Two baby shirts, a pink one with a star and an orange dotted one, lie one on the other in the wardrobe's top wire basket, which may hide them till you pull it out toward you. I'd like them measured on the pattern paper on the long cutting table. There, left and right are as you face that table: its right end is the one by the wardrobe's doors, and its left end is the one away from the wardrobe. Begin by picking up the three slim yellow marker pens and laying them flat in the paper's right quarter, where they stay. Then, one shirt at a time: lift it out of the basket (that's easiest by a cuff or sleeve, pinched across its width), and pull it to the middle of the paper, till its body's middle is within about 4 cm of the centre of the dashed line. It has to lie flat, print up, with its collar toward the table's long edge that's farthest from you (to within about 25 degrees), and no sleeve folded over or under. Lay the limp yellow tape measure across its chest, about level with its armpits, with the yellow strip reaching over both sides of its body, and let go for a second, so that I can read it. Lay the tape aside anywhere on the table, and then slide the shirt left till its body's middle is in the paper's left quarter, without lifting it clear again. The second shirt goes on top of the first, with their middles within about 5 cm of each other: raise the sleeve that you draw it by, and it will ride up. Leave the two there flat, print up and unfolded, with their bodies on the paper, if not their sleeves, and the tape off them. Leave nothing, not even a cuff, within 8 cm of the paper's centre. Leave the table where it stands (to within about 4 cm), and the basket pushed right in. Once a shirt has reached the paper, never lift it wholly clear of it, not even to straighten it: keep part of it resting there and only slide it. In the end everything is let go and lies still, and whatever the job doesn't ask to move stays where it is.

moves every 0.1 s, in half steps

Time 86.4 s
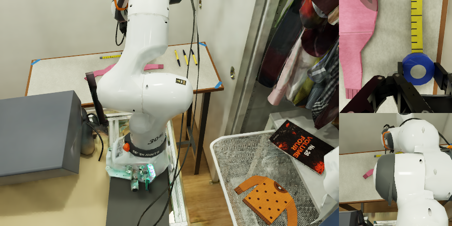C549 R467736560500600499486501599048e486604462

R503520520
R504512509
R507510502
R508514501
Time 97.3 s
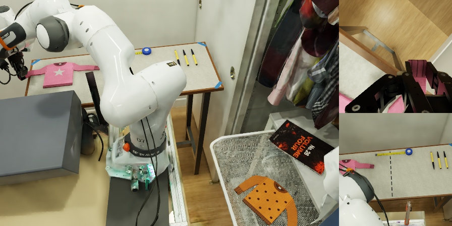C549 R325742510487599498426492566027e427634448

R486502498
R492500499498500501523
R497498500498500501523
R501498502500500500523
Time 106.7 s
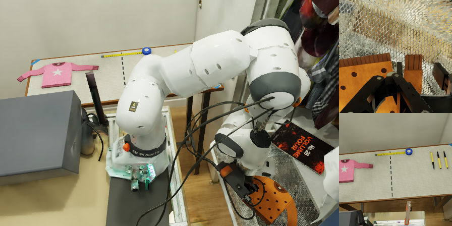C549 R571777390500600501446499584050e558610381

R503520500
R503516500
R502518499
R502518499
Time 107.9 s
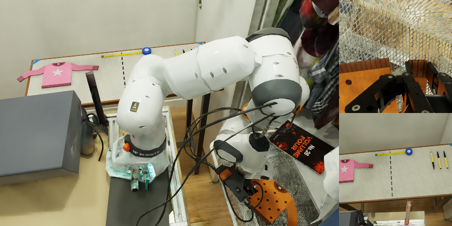C549 R571783390499600500446500584027e561616382

R500500497500500500473
R501502502500500500473
hold
hold
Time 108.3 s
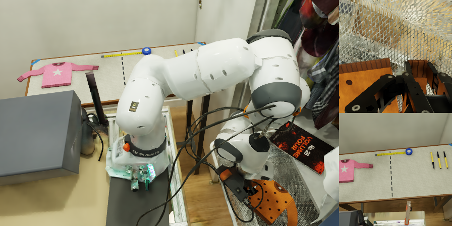C549 R572783389500600500446500584027e561616381

hold
hold
hold
hold
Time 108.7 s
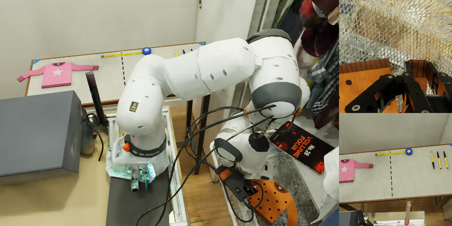C549 R572783389499600500446500584027e561615381

hold
R500460500
R500422500500496500490
R500382503
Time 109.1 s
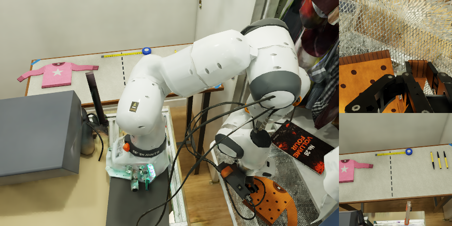C549 R572773389500600500445500583027e556606383

R498374504501496502490
R496380501500496500490
R496382498500496500490
R494382499500496500490
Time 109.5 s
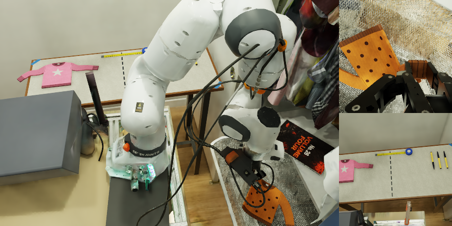C549 R572749389500600500442500581027e537582392

R495382504500496503490
R495382504500496503490
R493382500500496503490e346432452
R490372497501496502490e327442404
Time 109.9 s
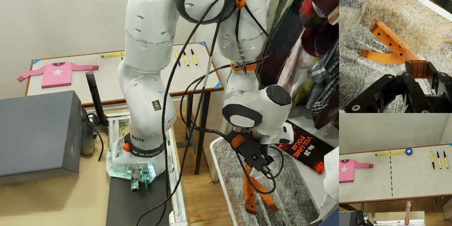C549 R573728390500600500439500579027e511568393

R491360494e313460392
R489358498498496501490e313480404
R490366500498496501490
R493388508498496501490
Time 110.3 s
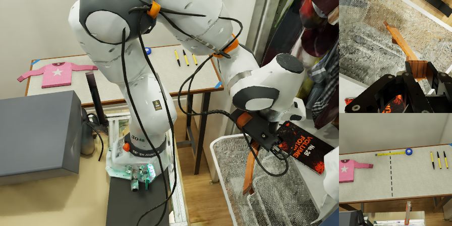C549 R572700390500600500437500577027e477565376

R495392516498496501490
R488390531498496501490
R484392539501496502490
R481404559501496502490
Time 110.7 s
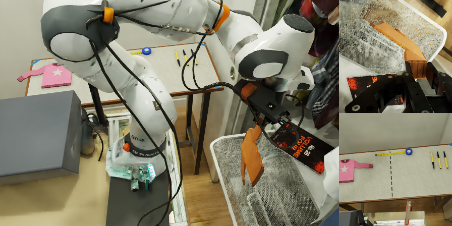C549 R571678397500600500434500575027e461569372

R483410567
R479414575498496501490e472510499
R479416575e478508501
R475426578500498500490
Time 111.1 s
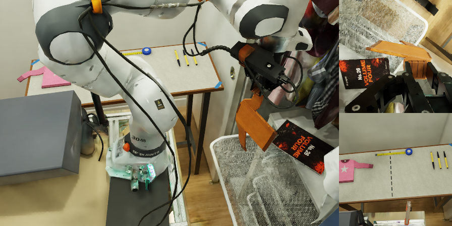C549 R567660413500600500432500573027e456571371

R472434580500496500490
R469454573
R472468563498498501490
R478480554
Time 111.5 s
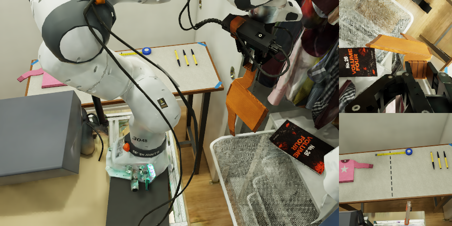C549 R562651428500600500429500571027e456571370

R475484558500498500490
R472488563
R469492560
R471494559500498500490
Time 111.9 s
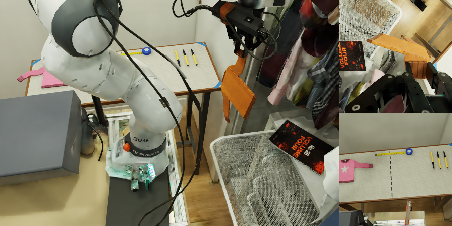C549 R556649441500600500428500569027e458570371

R472494560
R472496560e507492520
R472496560498498501490e507492522
R472498560
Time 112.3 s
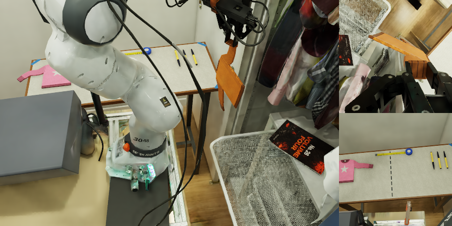C549 R550649454500600500426500568027e460568374

R472496560
R469496560500498500490
R468496558
R470496557
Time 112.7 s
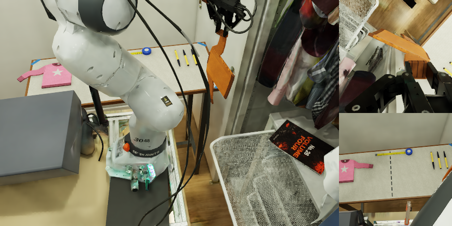C549 R544648467499600500425499567027e464567378

R470496557
R467496559
R467498559499500498490
R468498558
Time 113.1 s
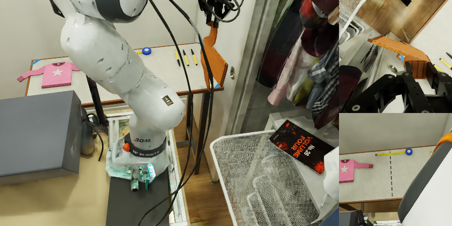C549 R537648480500600500425500566027e467565382

R467498557
R466496555
R464498556
R464498559
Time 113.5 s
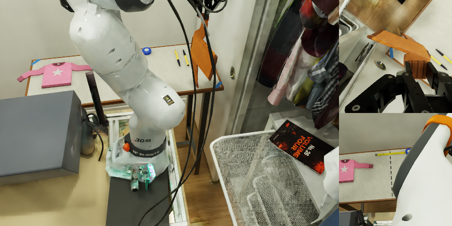C549 R529648492500600500425500566027e471564387

R464498556
R466498555
R466496555
R466498555
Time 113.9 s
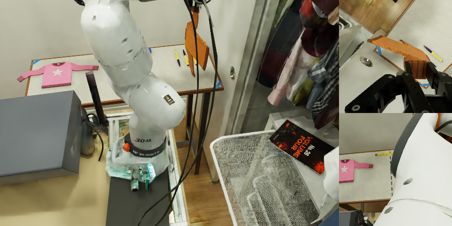C549 R521648505499600500425499566027e476563394

R466498555
R466498555
R466498555
R465500553
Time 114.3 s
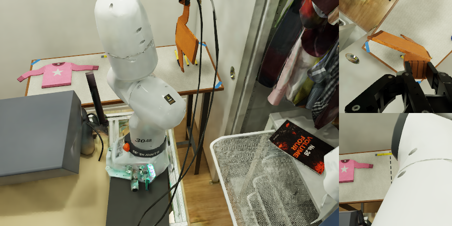C549 R513649517499600500425499566027e481563401

R461504551
R461504548
R455518530
R452530516
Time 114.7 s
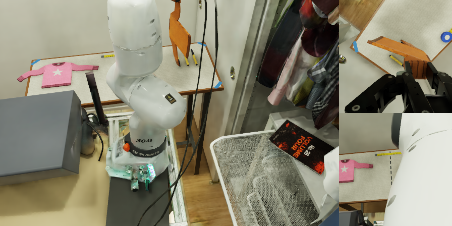C549 R503652525499600499425499566027e486564407

R448538506
R451538501
R454542494
R454546492
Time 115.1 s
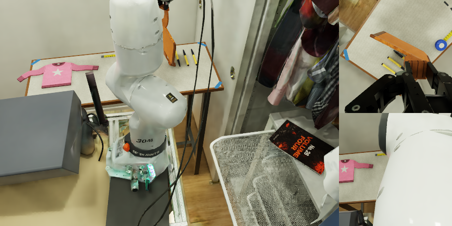C549 R492661526499600499425500566027e485564409

R454546492
R456546490
R457546489
R456546490
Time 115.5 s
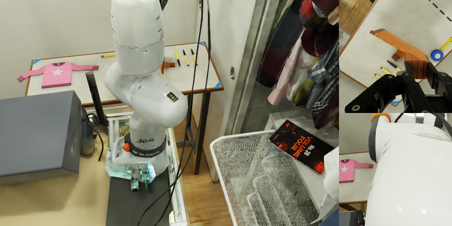C549 R482671524499600499425500566027e484565410

R456546490
R456546490
R456546490
R456546490
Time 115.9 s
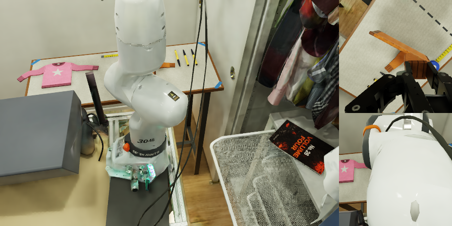C549 R471681522499600499425500566027e485565413

R456546490
R456546490
R456546490
R456546490
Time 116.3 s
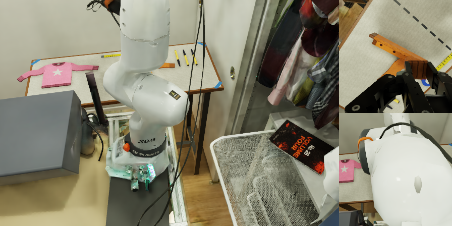C549 R461691520499600499425500566027e486567418

R457548492
R456548490
R457546492
R457546492
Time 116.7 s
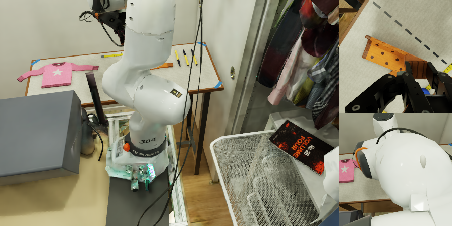C549 R451701518499600499425500566027e488570425

R457546492
R457546492
R458546494
R456546495
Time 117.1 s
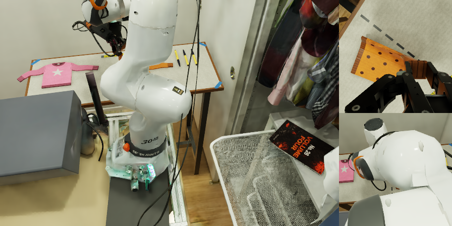C549 R441711515499600499425500566027e488574433

R456546495
R456546495
R456546495
R454546494
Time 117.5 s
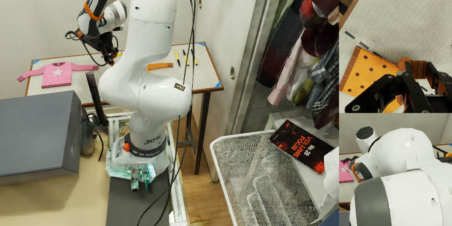C549 R430721513499600499425500566027e486580441

R455546496
R458546496
R456546495
R455546496
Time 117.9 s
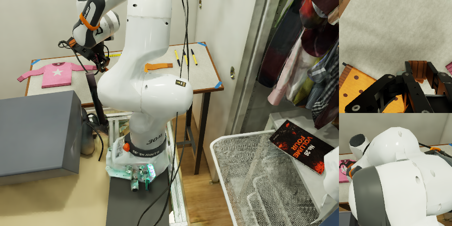C549 R420731511499600498425500566027e481587449

R456542498
R462538498
R474524499
R480516500
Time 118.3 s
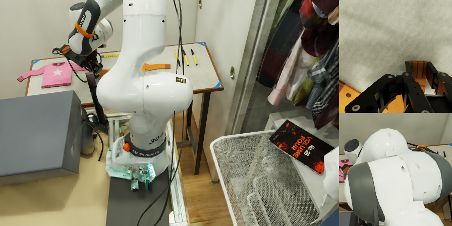C549 R412738510499600498425501566027e475592453

R482512499
R479514498
R483512500
R490508503
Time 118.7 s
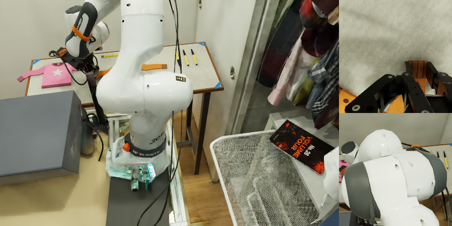C549 R408741509499600499425501567027e473595455

R491506502
R491506502
R490506500
R491506502
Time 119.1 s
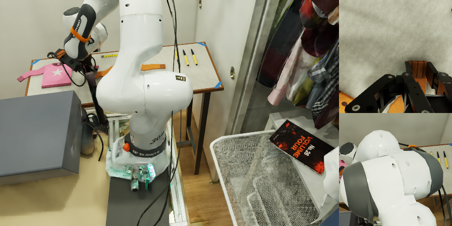C549 R406743509500600499425501567027e471596456

R494502502
R500498503502500499523
R502496503502500499523
R504498502502500499523
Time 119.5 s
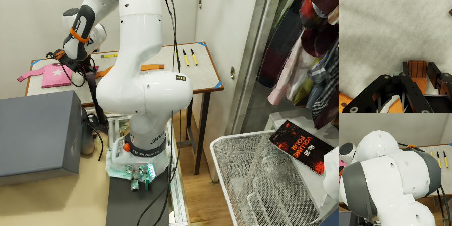C549 R405743509499600499425500567039e471596456

R504498502502500499515
R504498502502500499506
hold
hold
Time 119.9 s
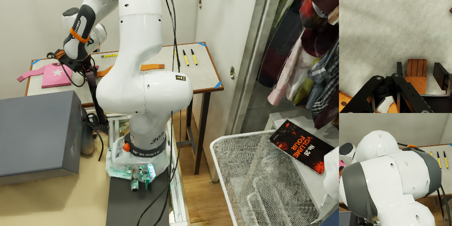C549 R405743509500600499425500566050e471596456

hold
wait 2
R501476502
R501452502
R519436513500506500500
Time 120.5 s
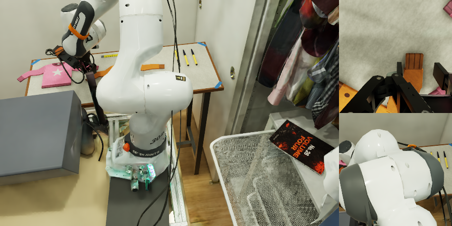C549 R406737510500600500426500567050e472593453

R537440523500510500500
R550468535498512501500
R550486535497514500500
R548494539498514501506
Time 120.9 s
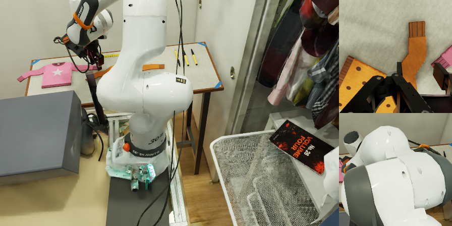C549 R417730518500600500433500575050e477588450

R548492542498514501506
R551492539498514501506
R551492539498514501500
R548492539498514501500
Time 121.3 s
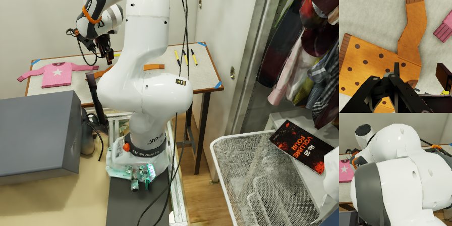C549 R428728526500600500442499582057e481589451

R551490542499516498500
R551492542499516498505
R547492540498514501505
R550494540498514501506
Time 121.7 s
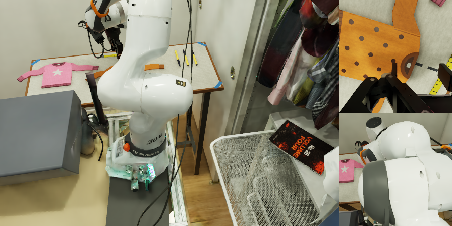C549 R439726535500600501452500588062e484589452

R552494544498514501500
R548494542498514501500
R547494540498514501500
R550494540498514501500
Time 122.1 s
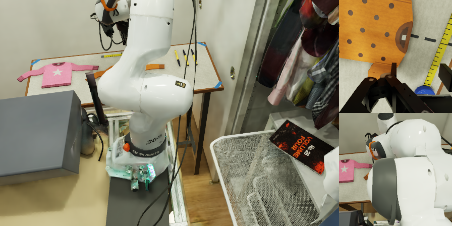C549 R450724544500600501463500593064e488591453

R548494542498514501500
R548496542498514501506
R548496542498514501506
R526498525498508501500
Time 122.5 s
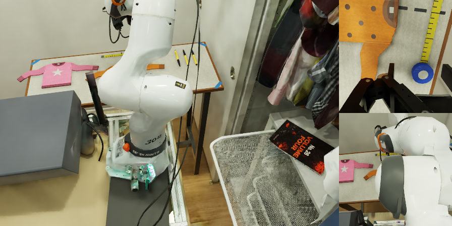C549 R461723552500600500473500596071e490593455

R520498520498506501500
R521498519498508501500
R531496525500510500500
R521500519498506501500
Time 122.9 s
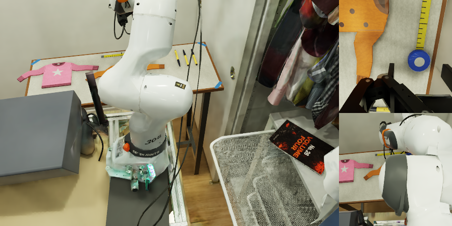C549 R466722556500600501478500598071e491595456

R509500513498504501500
R509500513
R513500511498504501500
R512502509
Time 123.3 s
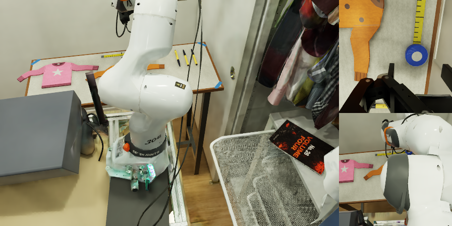C549 R469721559500600500481500598071e492596457

R510500510498504501500
R509500508
R508500507
R504502505
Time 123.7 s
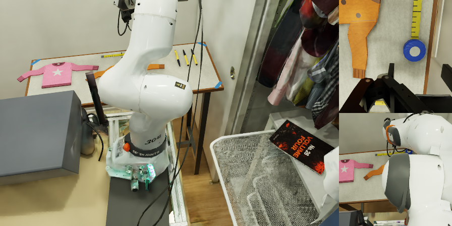C549 R471721560501600500483500598071e492597457

hold
hold
hold
hold
R498520504500502500500
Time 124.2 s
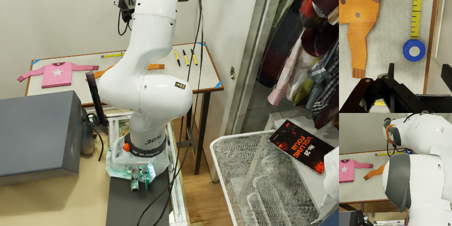C549 R471722560500600500483500598071e492598458

R498538507
R497556510
R498556511500502500500
R500532507
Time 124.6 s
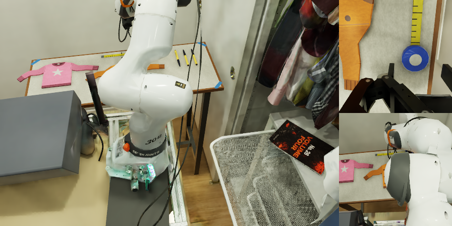C549 R470732562500600499484501599071e492604462

R500524507
R501524504
R501534504
R501528504
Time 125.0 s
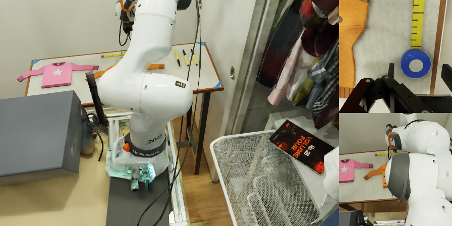C549 R470738562500600499484501599070e492608464

R502518503
R501512502
R501516502
R501516502
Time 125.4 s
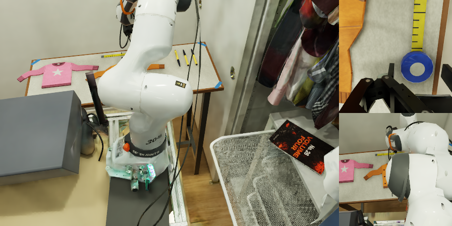C549 R470741562500600499484501599070e491610465

R501516502
R501514502
R500508503502502499460
R502502503502502499460
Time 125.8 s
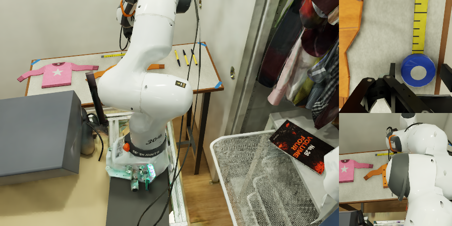C549 R470743562500600499485501599062e491611466

R501498502502500499460
R503500500500500500460
R502500499500500500460
R502500499500500500460
